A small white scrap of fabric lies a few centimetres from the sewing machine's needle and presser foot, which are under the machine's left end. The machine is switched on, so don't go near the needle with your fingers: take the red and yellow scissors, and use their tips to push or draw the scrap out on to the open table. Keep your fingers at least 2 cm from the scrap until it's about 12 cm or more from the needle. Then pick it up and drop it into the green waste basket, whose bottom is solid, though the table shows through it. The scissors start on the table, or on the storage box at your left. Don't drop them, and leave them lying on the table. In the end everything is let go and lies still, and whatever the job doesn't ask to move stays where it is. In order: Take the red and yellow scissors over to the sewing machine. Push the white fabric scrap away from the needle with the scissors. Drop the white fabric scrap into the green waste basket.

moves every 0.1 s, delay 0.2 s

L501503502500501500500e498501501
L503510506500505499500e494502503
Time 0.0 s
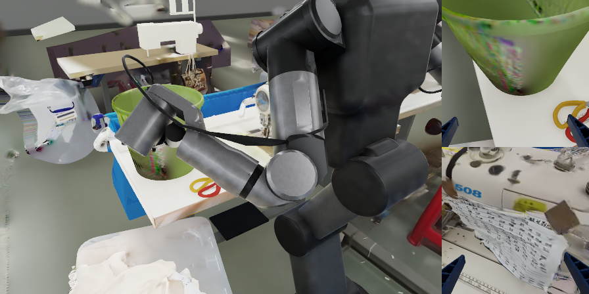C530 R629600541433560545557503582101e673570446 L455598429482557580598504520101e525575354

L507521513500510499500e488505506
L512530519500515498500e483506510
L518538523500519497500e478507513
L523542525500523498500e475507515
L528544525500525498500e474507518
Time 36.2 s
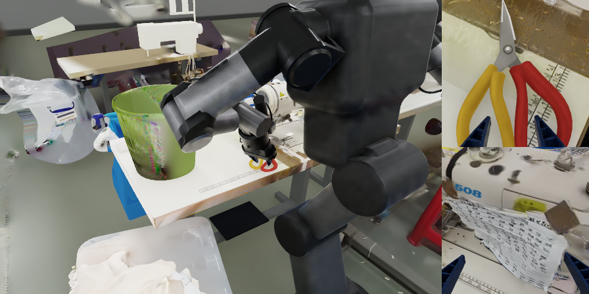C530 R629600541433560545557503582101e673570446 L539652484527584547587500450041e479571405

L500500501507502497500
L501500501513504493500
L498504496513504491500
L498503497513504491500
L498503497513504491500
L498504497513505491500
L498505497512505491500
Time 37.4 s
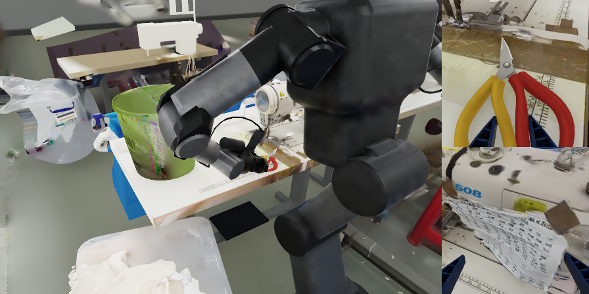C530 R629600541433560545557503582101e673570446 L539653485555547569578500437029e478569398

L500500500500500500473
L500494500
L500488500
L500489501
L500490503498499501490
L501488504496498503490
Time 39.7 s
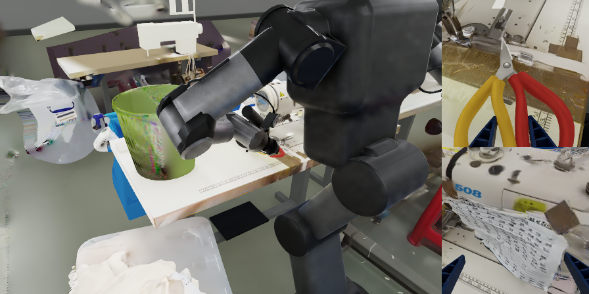C530 R629600541433560545557503582101e673570446 L547642492543562565582503443028e480572399

L512496508499498504490
L508497505
L509496506500499502490
L509498507499499504490
L514495509499499503490
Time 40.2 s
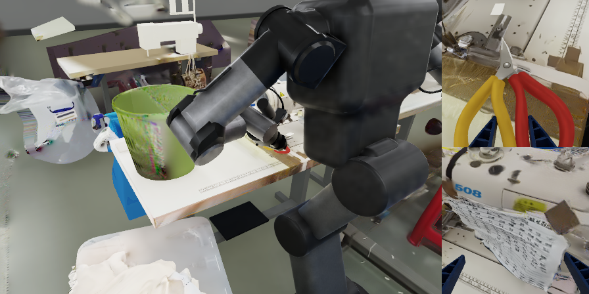C530 R629600541433560545557503582101e673570446 L551641495537566565583508445028e485578402

L513496509499499504490
L513495510499499504490
L509496506
L509497506500499502490
L509499506499499503490
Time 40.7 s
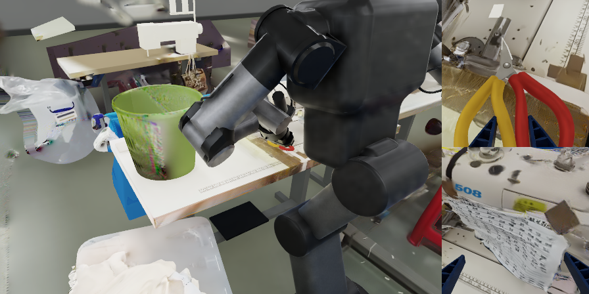C530 R629600541433560545557503582101e673570446 L557639499532570564584511446028e491583408

L512497507499499503490
L508498507500499504490
L509498506500499503490
L507500505
L507499505499499502490
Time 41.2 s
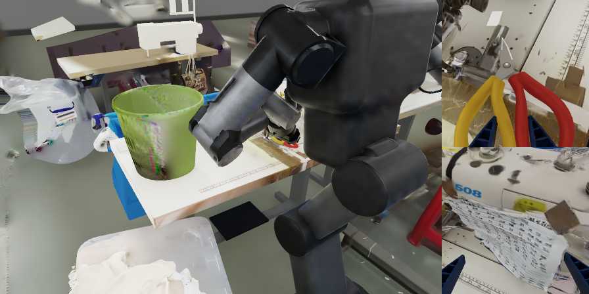C530 R629600541433560545557503582101e673570446 L561639502526573564584516448028e496586413

L504500503
L506498504500500501490
L504500504500499502490
L505499504500499502490
L504500503
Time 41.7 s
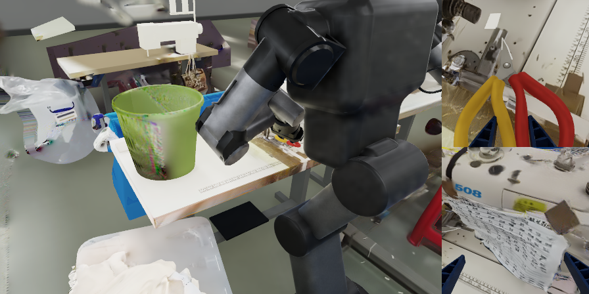C530 R629600541433560545557503582101e673570446 L564638504523574564584518449028e500587417

L503500503500500502490
L503500503
L504499503500500501490
L503500503499499502490
L503500503
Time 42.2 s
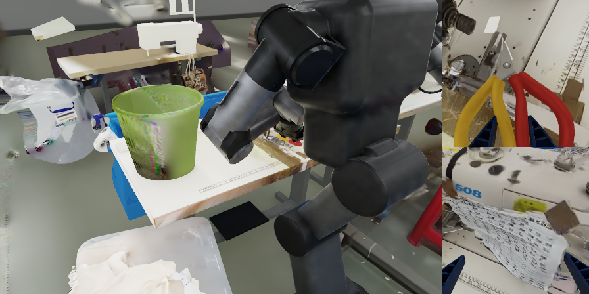C530 R629600541433560545557503582101e673570446 L566638505520575563584520449028e503588419

L504499503
L503500503500499501490
L503500503500499502490
L504500503e502498510
L503500503500500501490e500497511
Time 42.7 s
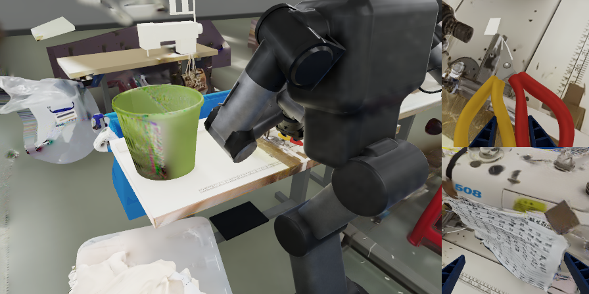C530 R629600541433560545557503582101e673570446 L567638507517576563584522451028e505588422

L502500502
hold
hold
hold
hold
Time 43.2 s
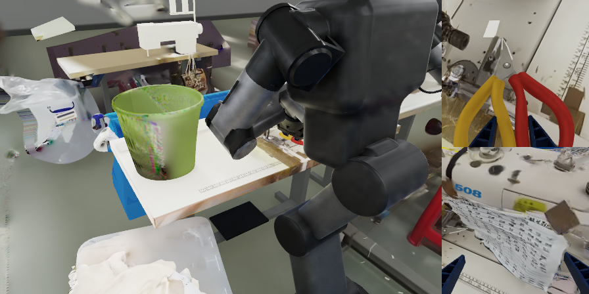C530 R629600541433560545557503582101e673570446 L568638507517576563584522451028e507588426

L502500506499499504490
L503500512499499508490
L505498515500500508490
L502501514500500508490
L501502514501500508490e509492522
L501501511501500506490e504492519
L499501511500500504490
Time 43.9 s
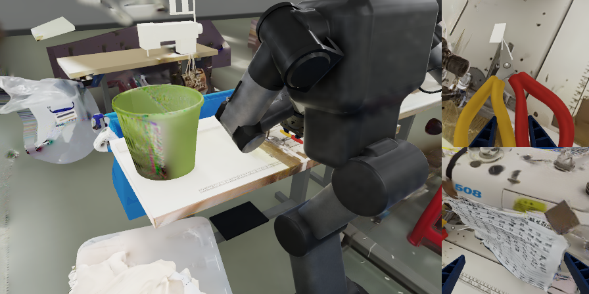C530 R629600541433560545557503582101e673570446 L569639514505578562581533452028e513587433

L497502511500499502490
L497502509499499502490
L498502505e500492512
L500501503497499503490e501490515
L498501502496499505490
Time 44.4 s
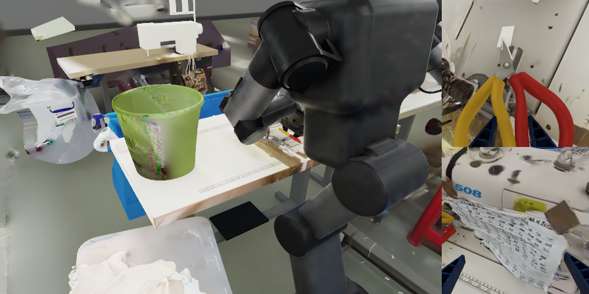C530 R629600541433560545557503582101e673570446 L569640518501579562580536452028e515584439

L501500502497499502490
L501500502497499499490
L502502503498499498490e497493508
L504503504500499497490e495493508
L504503504500501497490
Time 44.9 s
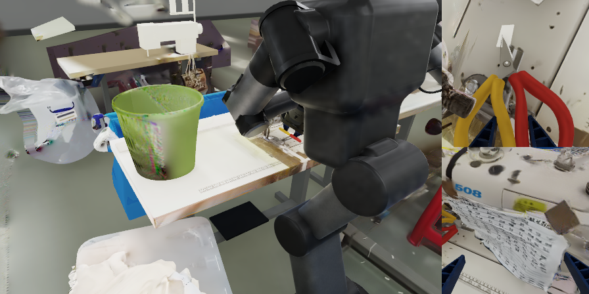C530 R629600541433560545557503582101e673570446 L569640519498582557581535452028e517581444

L504503504500501496490
L504503503500502496490
L504504501499503496490e491494504
L503504498499504497490e489493504
L501503497499504498490
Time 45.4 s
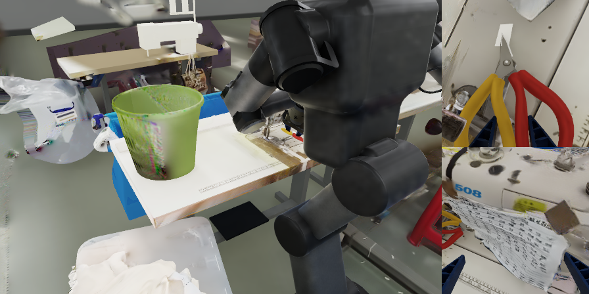C530 R629600541433560545557503582101e673570446 L573641521507582557582528450028e515579446

L502502496499503498490
L501501496499502498490
L501501496499502498490
L501502496e493494503
L501502496499502498490e492493504
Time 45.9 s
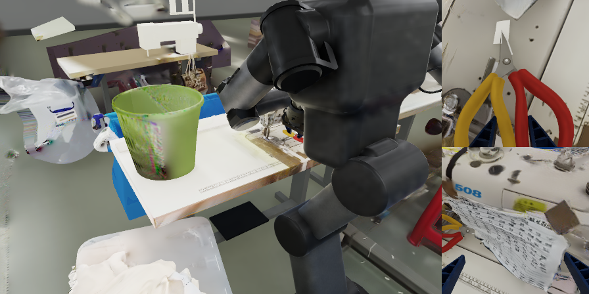C530 R629600541433560545557503582101e673570446 L574642519512582556580525445028e511577447

L500501496499503499490
L499501498
L500501497500501499490
L501501496499502498490
L500502495
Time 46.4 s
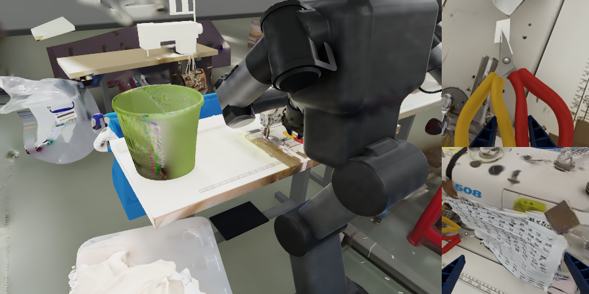C530 R629600541433560545557503582101e673570446 L574643518516582554579523443028e509576447

L500501496499501498490
L500501496e493494502
L500501496499501498490e493493503
L499501497
L499501498
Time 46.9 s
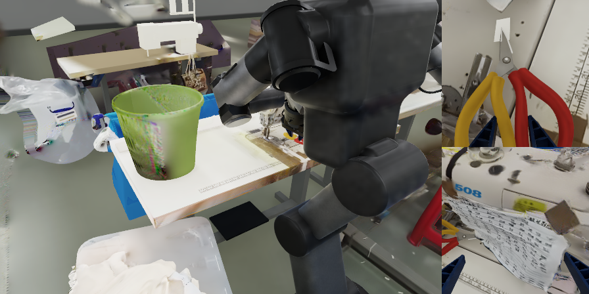C530 R629600541433560545557503582101e673570446 L575643516520583552579519441028e507575447

hold
hold
hold
L500500498498501500490
L500500498497501501490
L499500496497502500490
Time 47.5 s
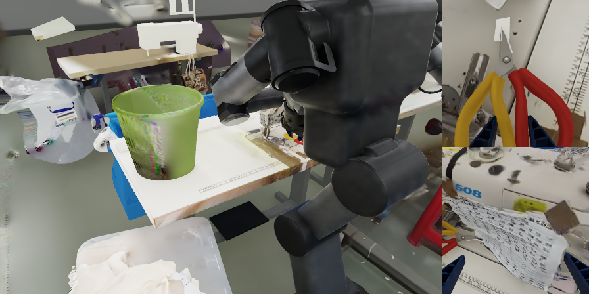C530 R629600541433560545557503582101e673570446 L575643515521583551578517440028e505574447

L500500491496503498490
L499499488495503498490
L500499487495504498490
L500499492497503498490
L499499491497502498490
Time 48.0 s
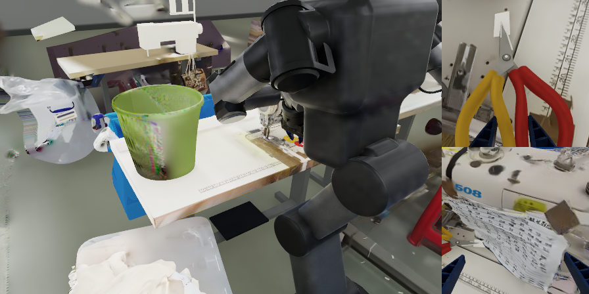C530 R629600541433560545557503582101e673570446 L575644510525587544575511435028e503572447

L499499487496503498490e491492502
L499499489496502498490e492491503
L498499489497502499490
L499499487496503499490
L500500487496503499490
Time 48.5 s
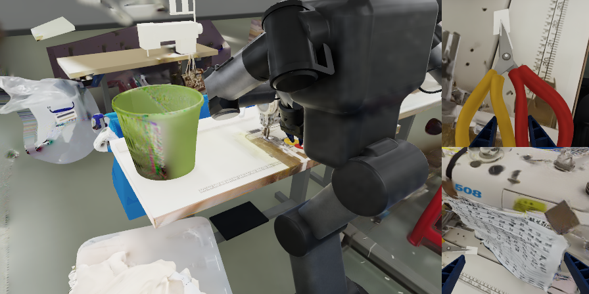C530 R629600541433560545557503582101e673570446 L574643505529588538573505432028e499570447

L499500488497501500490
L499500487497501500490
L500500487497502499490
L499500490497501499490
L500500491
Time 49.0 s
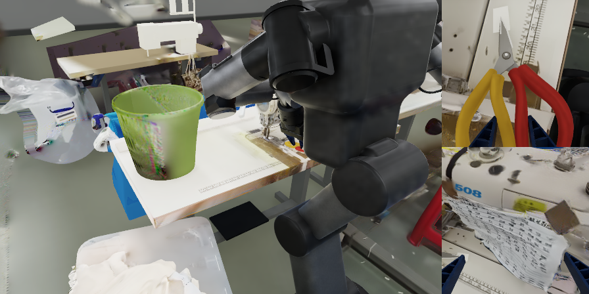C530 R629600541433560545557503582101e673570446 L573643498531590532571501429028e497569446

L500500490498500499490
L500500490497500499490
L500501491
L500500492498500500490
L500500493
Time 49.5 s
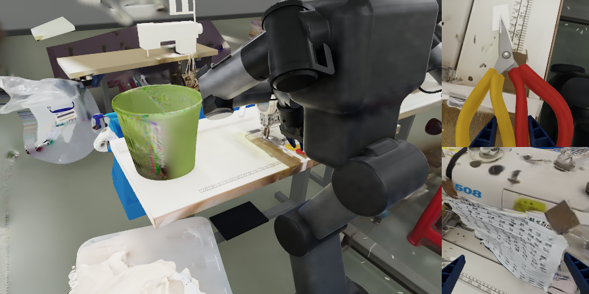C530 R629600541433560545557503582101e673570446 L573643494532590529571498429028e495569445

L500500495
L499495496
L498489497
L499485499
L499488500
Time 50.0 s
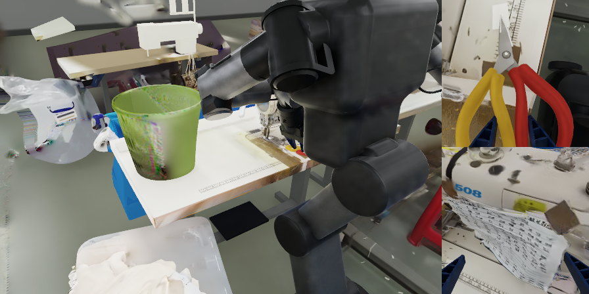C530 R629600541433560545557503582101e673570446 L573641492531591527571497429028e494568444

L500494500
L500498500
hold
hold
hold
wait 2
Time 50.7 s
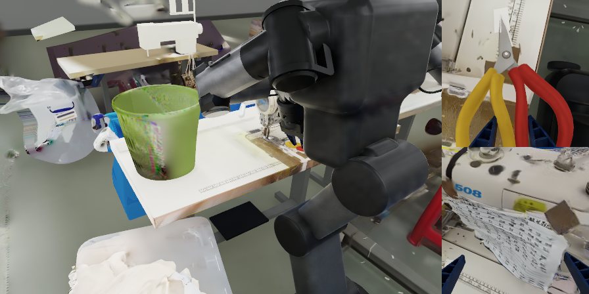C530 R629600541433560545557503582101e673570446 L572638492532591528571497429028e492567443

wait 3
L498500501499500498490e497501496
L492503503501498494490e489506482
L482507504503495489490e480513462
L469511501505493487490e476516444
L456514498508490488490e476513431
L445516492510490492490e480507426
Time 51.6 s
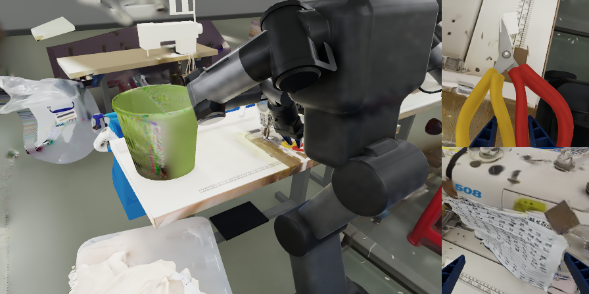C530 R629600541433560545557503582101e673570446 L566640494543584534572491432028e487569430

L440516483510491497490e485500427
L442514479509492500490e490494435
L453511478507494502490e494491450
L471507484504496502490e497493469
L490503492e500497488
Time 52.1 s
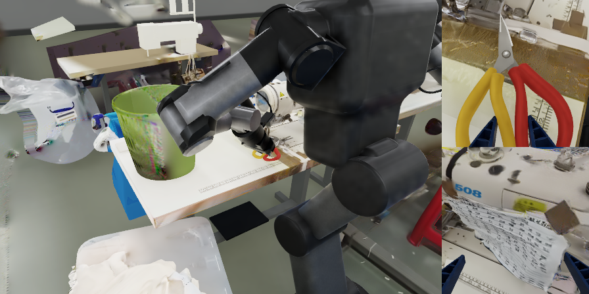C530 R629600541433560545557503582101e673570446 L537646488541573554581499441028e478571400

L499501498
hold
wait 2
L501506499
L501512499
L501515499
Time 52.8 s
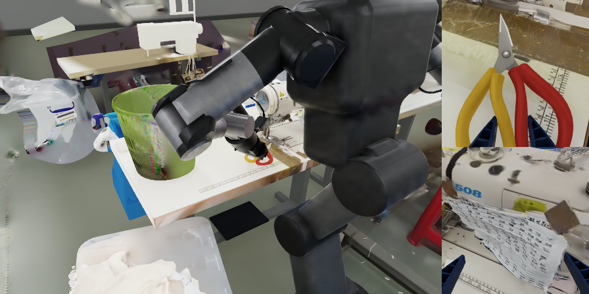C530 R629600541433560545557503582101e673570446 L534647486539573556582501442028e478569395

L501509499
L501505499
L501505500
L501505499499500500516
L501502499499500500516
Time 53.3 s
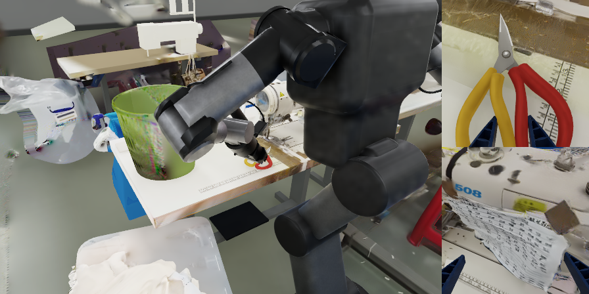C530 R629600541433560545557503582101e673570446 L534652486539573556582501442028e479571395

L501501500500500500512
hold
hold
hold
hold
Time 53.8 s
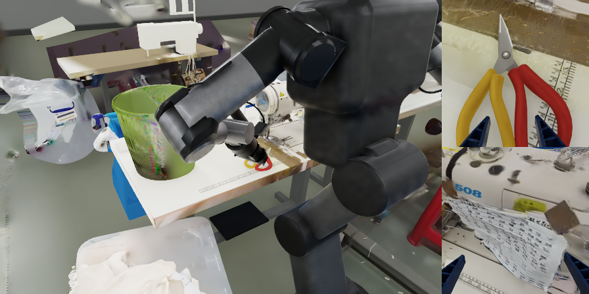C530 R629600541433560545557503582101e673570446 L534652486539573556581501442042e479571395

L500494499
L500488499
L500485501
L499485500
L499485500
L499485501
L499486501
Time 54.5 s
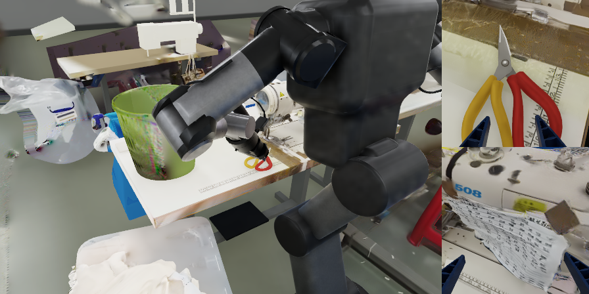C530 R629600541433560545557503582101e673570446 L535646485539573556582500442042e478569394

L499492501
L499498501
hold
hold
L504500506500500499500e500502507
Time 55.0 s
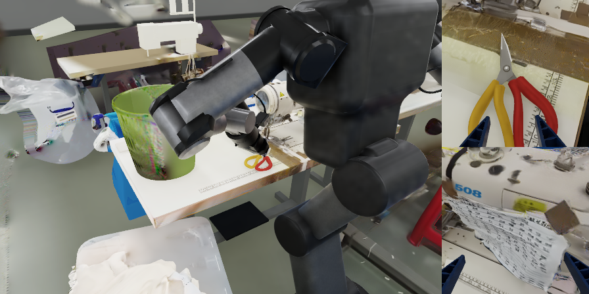C530 R629600541433560545557503582101e673570446 L535643485539573556581500442042e478569397

L518502518500501497500e504510521
L539503533501502495500e512518540
L559503544501504495500e519521557
L573501546502507497500e527518569
L581498543502509498500e534511573
L581496535502510501500e538503571
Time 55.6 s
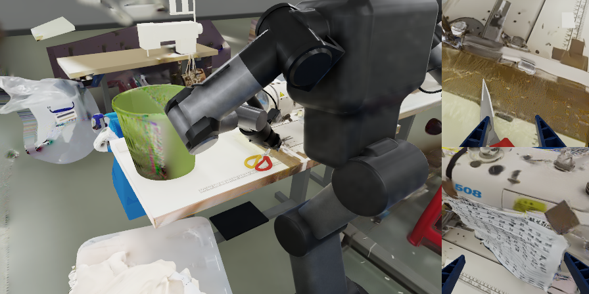C530 R629600541433560545557503582101e673570446 L557644502547570554579495439042e485574415

L572495526503510503500e539496561
L557496516503509504500e533493545
L533498509502506503500e521494527
L512499503501503502500e508497510
hold
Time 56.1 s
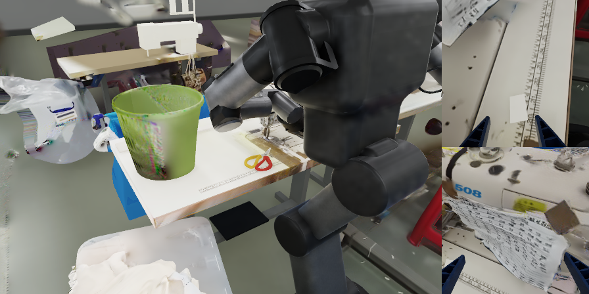C530 R629600541433560545557503582101e673570446 L590642514553569549569499428042e501576442

hold
hold
hold
L502506502
L504511503
L504514503
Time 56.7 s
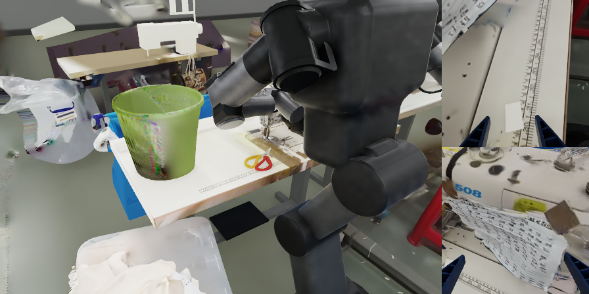C530 R629600541433560545557503582101e673570446 L590643514552570549569500427042e503575444

L503512502
L502512501
L503513502
L503514501
L502510500
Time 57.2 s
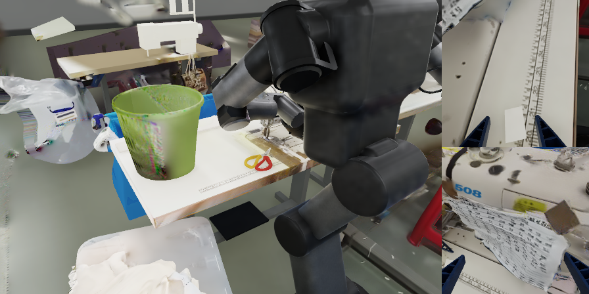C530 R629600541433560545557503582101e673570446 L592649516552570549569500427042e506577444

L501506499
L500504499
L500504499
L500503499500500500460
L501502499500500500460
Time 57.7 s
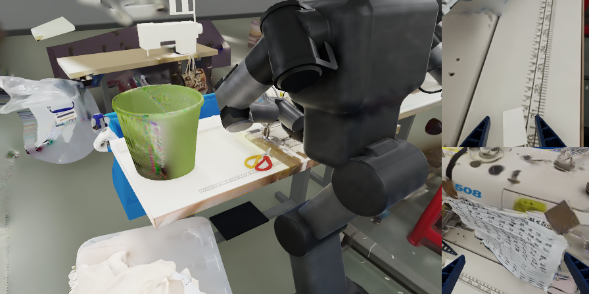C530 R629600541433560545557503582101e673570446 L592653516552570549569500427042e509578445

L500501499500500500474
L500501499500500500491
L499501499500500500492
L499501499500500500492
L499496497
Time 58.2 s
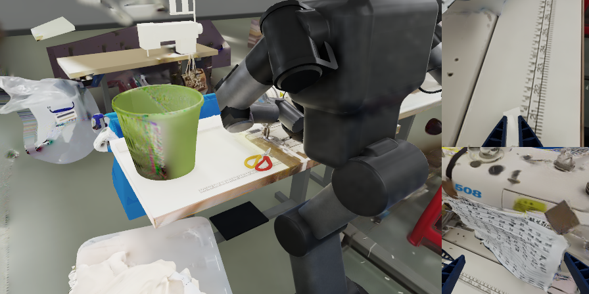C530 R629600541433560545557503582101e673570446 L593653516552569550568500427010e508578444

L498490495
L498486496
L498485496
L498485496
L498485497
L498485497e491493502
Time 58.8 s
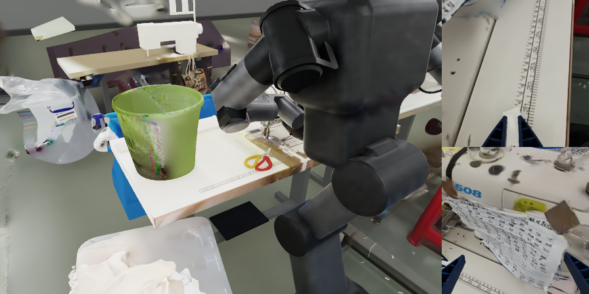C530 R629600541433560545557503582101e673570446 L592647513552570549568500427010e505577443

L498485497e491492503
L498491498
L499496500
hold
hold
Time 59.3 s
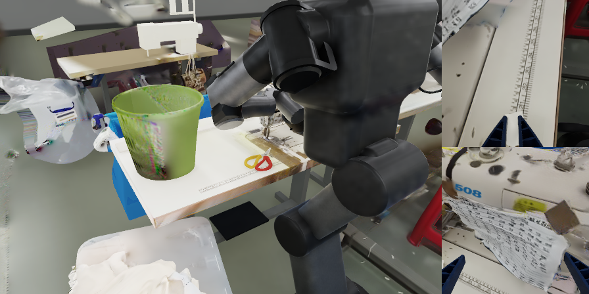C530 R629600541433560545557503582101e673570446 L591642512552570549568500427010e502575443

hold
hold
hold
hold
hold
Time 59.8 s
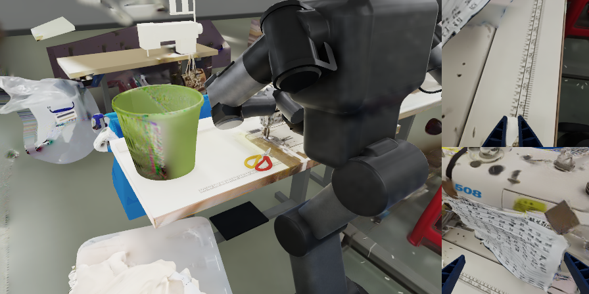C530 R629600541433560545557503582101e673570446 L591642512552570549568500427010e501575443

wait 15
L499497501499499499492e499500499
L498486504498497498492e497498500
L496470508497496497492e494496500
L495454509497497495492e491494500
L492442507497497494492e488491500
L490433502496499494492e486490500
L489426494497503494492e486489499
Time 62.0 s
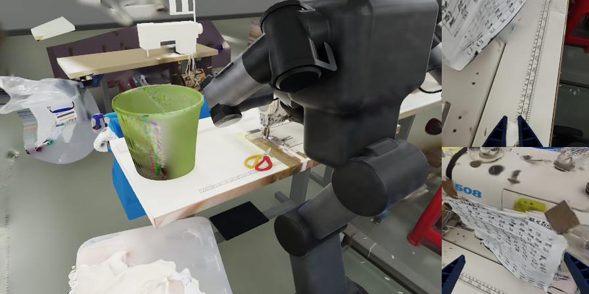C530 R629600541433560545557503582101e673570446 L588624514554569548572491432010e498572443

L487424486500506495492e484488498
L484427476502509498492e484487498
L482433469503511501492e485487498
L481442466505511502492e486488497
L480454466506511504492e487490496
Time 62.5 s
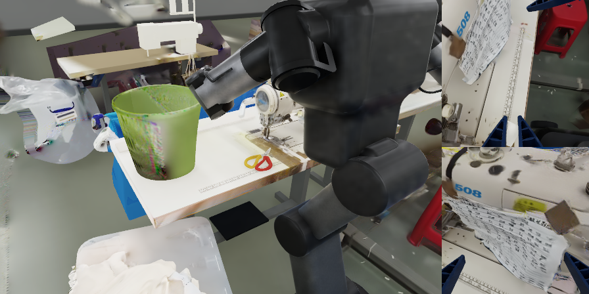C530 R629600541433560545557503582101e673570446 L581588504563568538562486423010e490566442

L481467469506510505492e490491497
L486478476505508505492e493493497
L491488485503505503492e496496499
L497495495e498498499
hold
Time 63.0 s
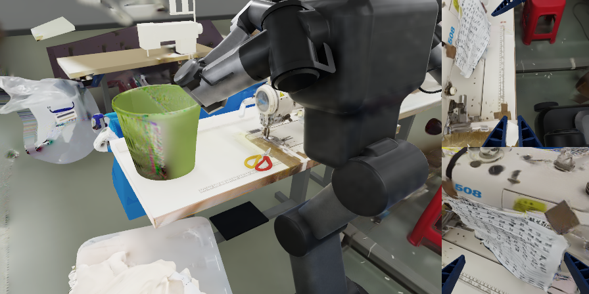C530 R629600541433560545557503582101e673570446 L572572489563570534549498413010e486562441

hold
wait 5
L493500506500497500492e499500498
L473499521500490501492e496502493
L444498538500480501492e492504485
L415499546500472501492e488505476
